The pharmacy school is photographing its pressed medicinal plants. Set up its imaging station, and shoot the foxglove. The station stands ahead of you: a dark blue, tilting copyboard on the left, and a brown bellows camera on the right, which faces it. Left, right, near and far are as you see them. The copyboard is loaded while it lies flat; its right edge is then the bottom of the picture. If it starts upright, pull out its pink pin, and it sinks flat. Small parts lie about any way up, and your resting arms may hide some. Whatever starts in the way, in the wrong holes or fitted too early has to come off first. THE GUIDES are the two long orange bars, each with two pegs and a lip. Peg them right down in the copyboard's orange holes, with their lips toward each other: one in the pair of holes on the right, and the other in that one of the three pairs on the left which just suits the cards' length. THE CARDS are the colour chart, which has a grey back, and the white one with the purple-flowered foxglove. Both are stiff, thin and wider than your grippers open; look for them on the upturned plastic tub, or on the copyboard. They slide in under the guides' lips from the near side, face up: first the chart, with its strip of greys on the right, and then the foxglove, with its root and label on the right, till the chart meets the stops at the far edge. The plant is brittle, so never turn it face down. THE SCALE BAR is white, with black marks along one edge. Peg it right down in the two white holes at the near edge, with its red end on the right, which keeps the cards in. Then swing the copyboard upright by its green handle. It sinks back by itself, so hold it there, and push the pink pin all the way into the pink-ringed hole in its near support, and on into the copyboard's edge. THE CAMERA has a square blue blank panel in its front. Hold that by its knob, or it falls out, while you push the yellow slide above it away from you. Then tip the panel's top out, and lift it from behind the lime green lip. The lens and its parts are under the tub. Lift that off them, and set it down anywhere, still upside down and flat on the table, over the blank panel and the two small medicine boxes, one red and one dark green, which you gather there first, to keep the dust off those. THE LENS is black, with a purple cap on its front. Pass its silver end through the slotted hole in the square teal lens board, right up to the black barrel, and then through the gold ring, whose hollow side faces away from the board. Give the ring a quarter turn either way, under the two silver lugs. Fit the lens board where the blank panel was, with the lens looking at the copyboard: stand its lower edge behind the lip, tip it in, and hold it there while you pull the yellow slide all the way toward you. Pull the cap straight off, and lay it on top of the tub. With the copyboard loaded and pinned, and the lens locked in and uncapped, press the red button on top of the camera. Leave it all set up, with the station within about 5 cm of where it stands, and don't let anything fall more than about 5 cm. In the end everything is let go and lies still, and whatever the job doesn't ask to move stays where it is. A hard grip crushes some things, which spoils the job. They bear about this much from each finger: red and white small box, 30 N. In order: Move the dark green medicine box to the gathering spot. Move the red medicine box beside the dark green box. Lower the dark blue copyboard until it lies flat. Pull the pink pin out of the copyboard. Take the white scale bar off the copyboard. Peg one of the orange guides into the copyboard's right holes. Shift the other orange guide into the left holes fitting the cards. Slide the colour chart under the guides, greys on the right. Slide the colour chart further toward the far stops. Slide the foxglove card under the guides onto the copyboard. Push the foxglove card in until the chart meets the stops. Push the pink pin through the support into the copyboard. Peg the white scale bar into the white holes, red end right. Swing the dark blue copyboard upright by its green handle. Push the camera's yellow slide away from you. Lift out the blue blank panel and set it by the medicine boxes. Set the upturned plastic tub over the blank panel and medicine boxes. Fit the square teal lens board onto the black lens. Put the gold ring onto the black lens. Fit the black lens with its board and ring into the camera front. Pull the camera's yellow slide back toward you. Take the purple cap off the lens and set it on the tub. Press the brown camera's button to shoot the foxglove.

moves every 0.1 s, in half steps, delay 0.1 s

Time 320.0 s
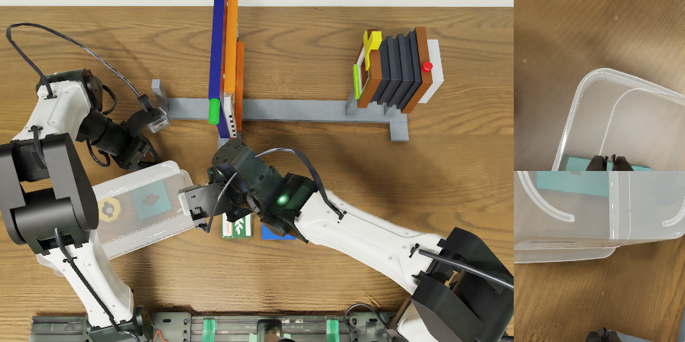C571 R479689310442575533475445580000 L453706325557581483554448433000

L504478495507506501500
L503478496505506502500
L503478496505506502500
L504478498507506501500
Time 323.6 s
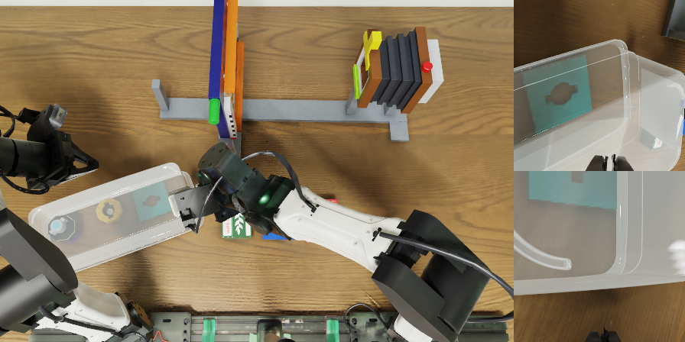C571 R474698312442575532474446580000 L429680315556580519577441522000

L458488477488444486500
L458486477488444486500
L458486477490444485500
L457486475489442483500
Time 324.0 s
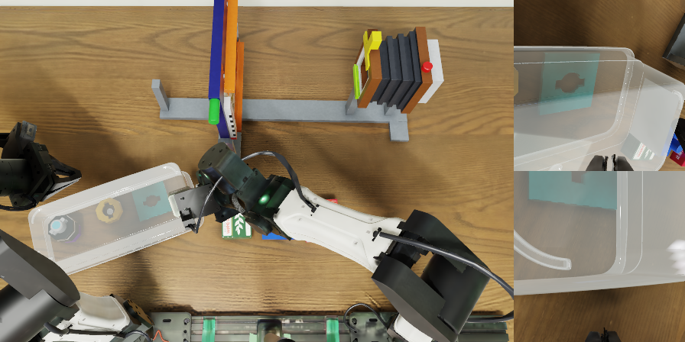C571 R474698312442575532474446580000 L422678310553580529566440545000

L459488474489444483500
L459488474489444483500
L459488474491444482500
L458488472491444480500
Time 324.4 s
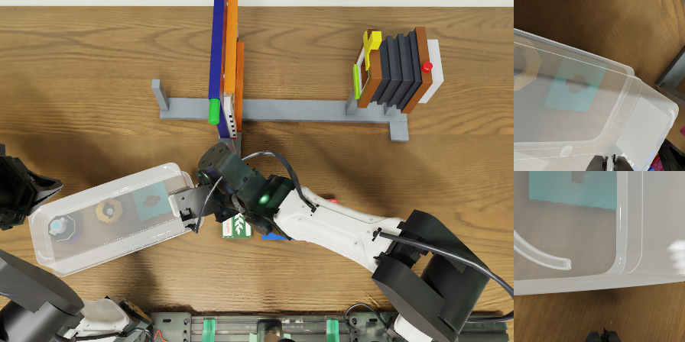C571 R474698312442575532474446580000 L415676305547579538549440563000

L457488471491444480500
L459488470490444478500
L458492468492444477500
L457496466492444477500
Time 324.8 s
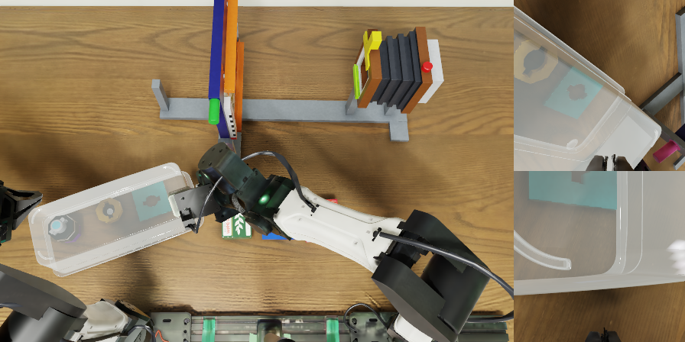C571 R474698312442575532474446580000 L408674300541579546527441576000

L452510462494444476500
L451520458495446478500
L450540457496454480500
L449552459498460483500
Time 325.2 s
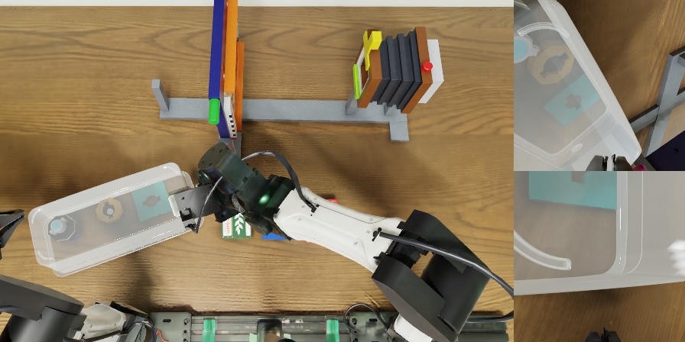C571 R474698312442575532474446580000 L402675292535577553500443582000

L452562462499466485500
L453572464498472483500
L460572467498478483500
L466568470499482485500
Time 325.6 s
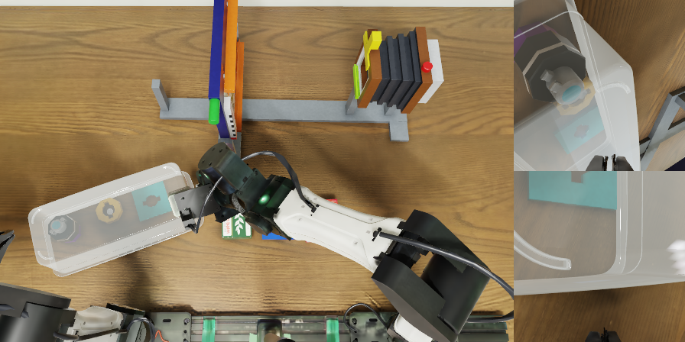C571 R474698312442575532474446580000 L394684286529577557485445582000

L473558476501484488500
L481544481500488491500
L490538494501492493500
L495536503502494495500
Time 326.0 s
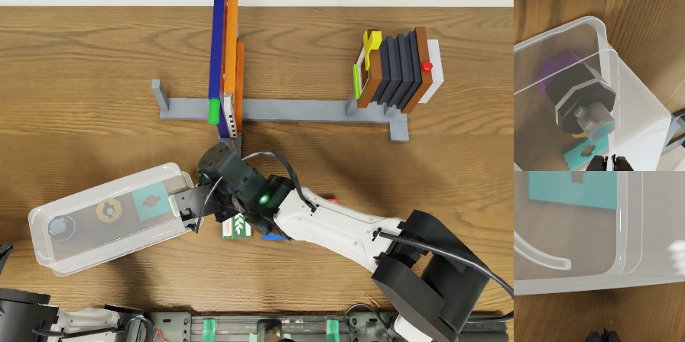C571 R474698312442575532474446580000 L391691282527576558478446581000

L499536507501496493500
L502532508502494490500
L502530512501494488500
L505530513501494488500
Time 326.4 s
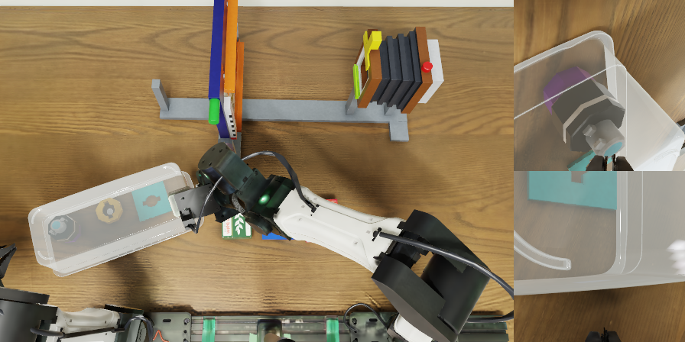C571 R474698312442575532474446580000 L391694283526577559479445581000

L503528514501494488500
L505526513501494488500
L503522510502494490500
L502518508502494490500
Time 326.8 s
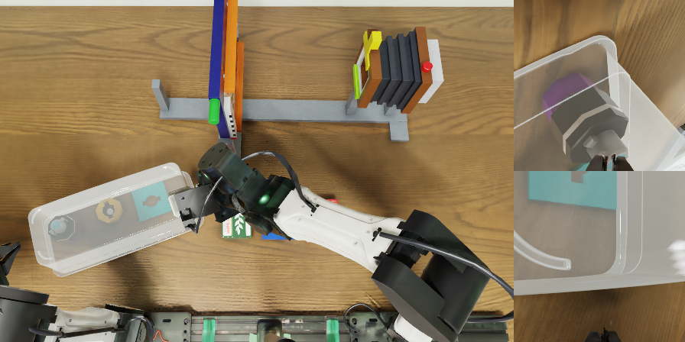C571 R474698312442575532474446580000 L391697284526577558479446581000

L501514506502494490500
L498514505502496490500
L498514505502496492500
L498512505502496492500
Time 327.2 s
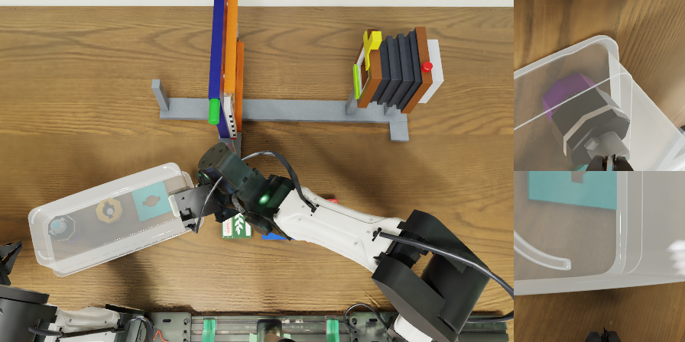C571 R474698312442575532474446580000 L391697284527577558478446581000

L498508505503496494500
L500506504502496495500
L501504502
hold
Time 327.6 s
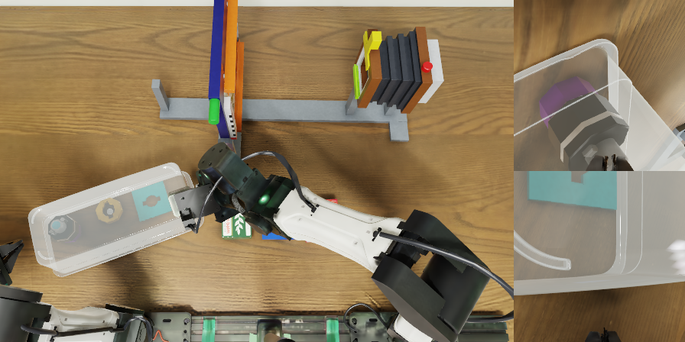C571 R474698312442575532474446580000 L391699285528575559475446580000

hold
hold
R493500499500498500500 L506500499
R487500500 L513500500
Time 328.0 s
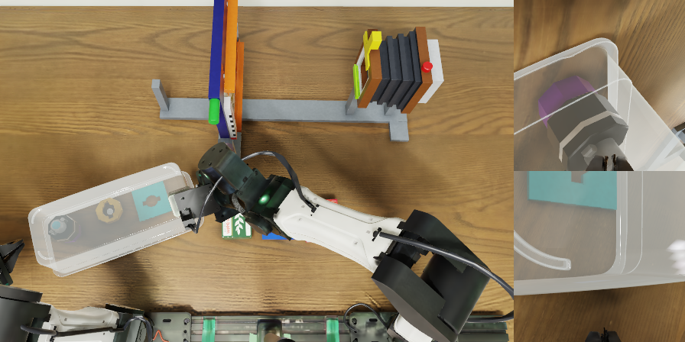C571 R473698312442575532474446580000 L392699285528575560474446580000

R481500499500496500500 L517500502500498500500
R481506499499494498500 L518494504
R483510498 L518488504501496506500
R483510498 L516484505502496508500
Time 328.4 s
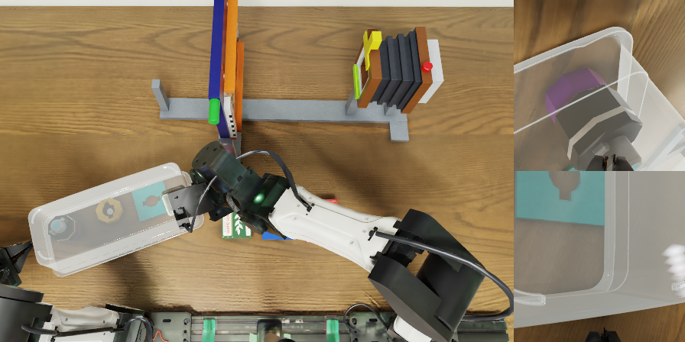C571 R470696312441574532473444579000 L395701285530575559472448580000

R490512494 L516484505501496506500
R491512491496494497500 L521488505
R491510487497494499500 L521488505
R490510485496492500500 L518490504
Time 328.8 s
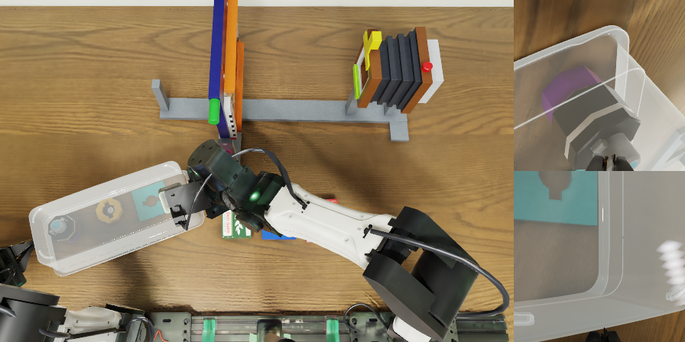C571 R470696314442574534474444578000 L396700285526576560472446579000

R482506475495488503500 L518490504
R474502468491484505500 L516490505
R473502467492484506500 L516490505
R469498462492482506500 L519490506
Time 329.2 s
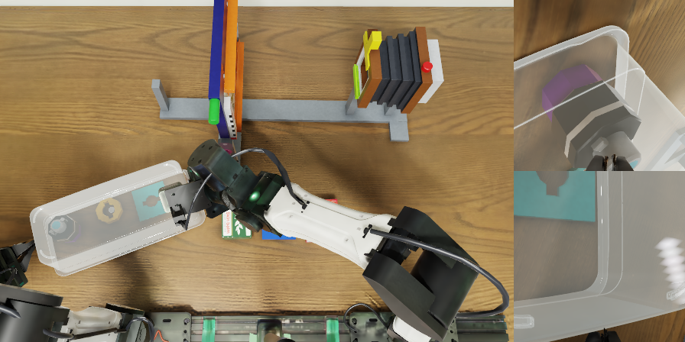C571 R470696314443574535474443578000 L396700285525576560471446579000

R466498457491480509500 L522490507503504496500
R462494454490478510500 L524492507503504494500
R460494451490476510500 L524494507502504492500
R458494452490476510500 L530494509503504489500
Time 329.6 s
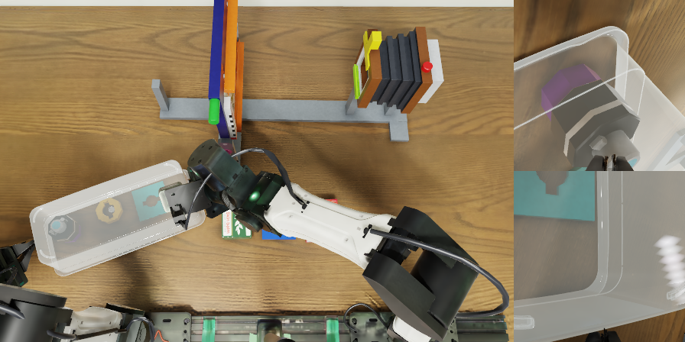C571 R470696314443574535474443578000 L396700285524576560472446580000

R458494452490476510500 L535494511504504486500
R460494451490476510500 L535494511505504488500
R460494451490476510500 L535494511505504488500
R460494451490476510500 L535494511505504488500
R458494450488476511500 L532492510505504488500
R458494450489476513500 L532492510505504488500
R458494450489476513500 L532492510505504488500
R458494450488476511500 L531492511505504488500
R458494450488476511500 L532492510505504488500
R458494450489476513500 L523482513506504494500
R458494450489476513500 L513474516506504499500
R455476449488476511500 L508456514507504501500
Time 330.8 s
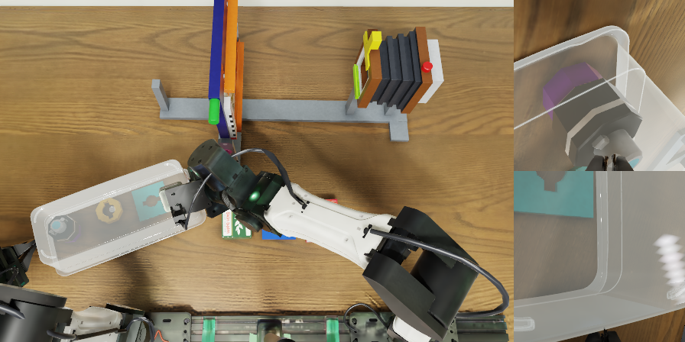C571 R470696314443574536474443578000 L397700285525576560472446580000

R452460448488476511500 L500438513507504501500
R449444448489476513500 L500432513508504498500
R445430448491478516500 L498434513507504501500
R449416439492484518500 L500430513506510499500
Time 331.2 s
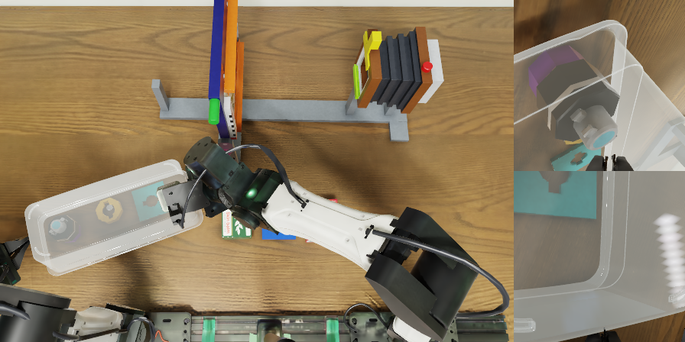C571 R470695314445577534472445579000 L396694286526576560471447580000

R453398432492490520500 L503424514506516499500
R458382425495496521500 L509424513506520499500
R459368427497500524500 L516434512504524495500
R459364427498504526500 L516436512503526494500
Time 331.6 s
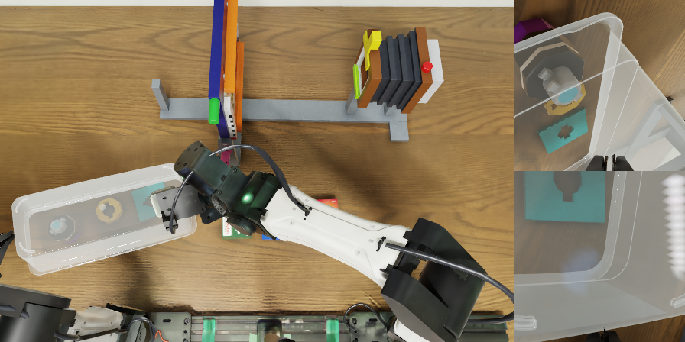C571 R470688309450579534473448581000 L395682286529576559475447581000

R458366425496504527500 L513434511503528496500
R453392437496498527500 L512454510504522498500
R451416451494492528500 L514476509502516499500
R452438457494486526500 L519492506500512496500
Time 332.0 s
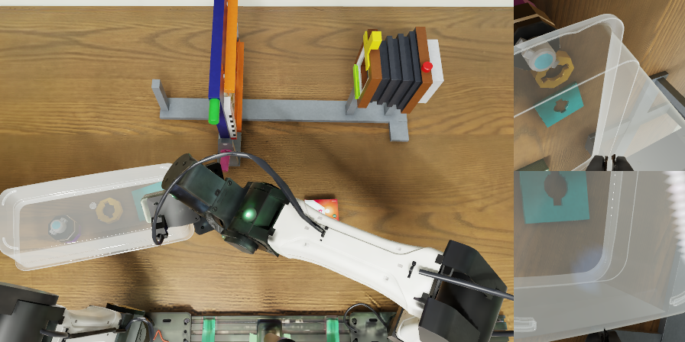C571 R471677304453578541481446582000 L394673287533575557481446582000

R456448456493482524500 L521494505499510494500
R455450454493482522500 L521492505501508493500
R455450454493482522500 L521492505502508495500
R455450454493482522500 L521492505502508495500
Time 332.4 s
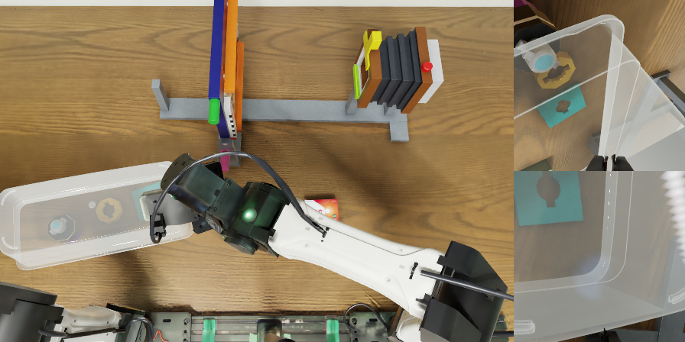C571 R471676305453578542483446582000 L394673287534575556483446582000

R455450454494480523500 L521492505501508493500
R456450456494480523500 L521492505501506493500
R461462453492480520500 L521492505501506493500
R465474451491480516500 L521492505501506493500
R492464443492486518500 L544492510501512493500
R520456435492492518500 L566490517501516493500
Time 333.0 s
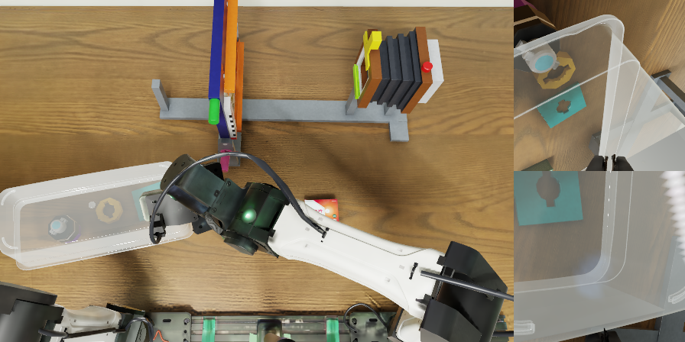C571 R471676304453578542483445582000 L394673287534575556483446582000

R539450429492496518500 L586490522501520493500
R541450433492498518500 L593484521501520497500
R540462443492500518500 L593484521503518496500
R538476448490500519500 L594486518502516495500
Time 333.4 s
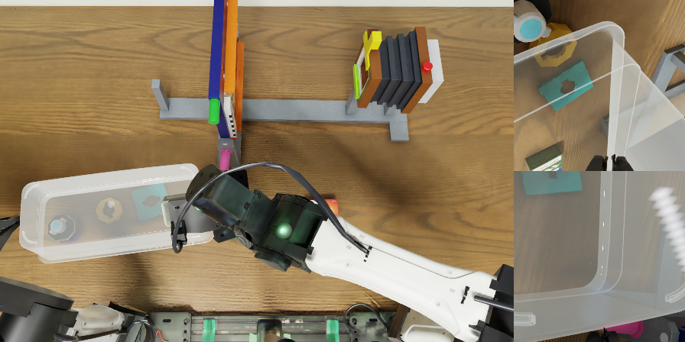C571 R482670301454576547490444582000 L404674291540575552491446584000

R539486454489498517500 L599488515501512493500
R539492459488496516500 L603486515502512492500
R546494464488494516500 L610484511502510490500
R549500465488492516500 L614484510503508489500
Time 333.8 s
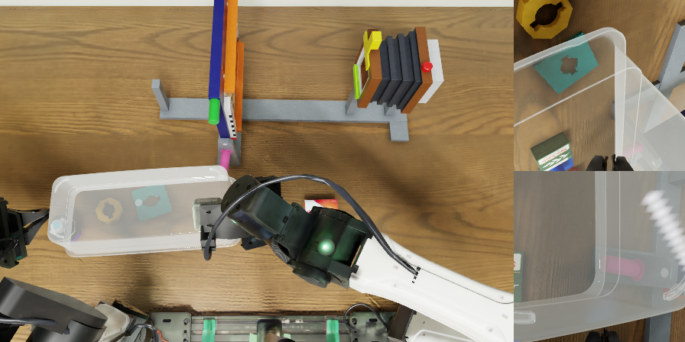C571 R494667298457575551497442582000 L415674294542577549499447585000

R529500464488488516500 L594484506502504487500
R528504463487484514500 L594484506504502486500
R534510462486482512500 L601486507505502484500
R526512459486480512500 L593484505505502484500
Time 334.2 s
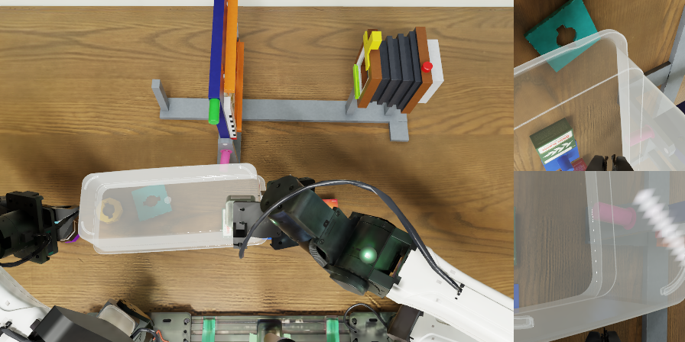C571 R507666298459573554503442581000 L428674295542578547503447585000

R527512461489478513500 L593480505506500481500
R532516462486476512500 L600482505506500481500
R522516461485474510500 L592482503505500479500
R523516463488472511500 L595480499504498478500
